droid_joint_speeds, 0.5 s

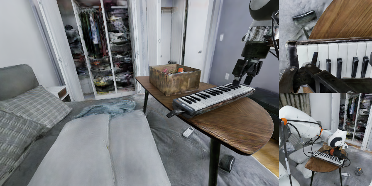R joints -2 -13 -15 -137 5 124 -26, 444 -105 65, 0 13 -99, -13 98 13, 87. Camera 129 445 258, 87 -27 -41, -31 -95 -4

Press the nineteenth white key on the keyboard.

[-0.01, 0.05, -0.02, 0.01, 0.01, 0.04, -0.05, 0.00]
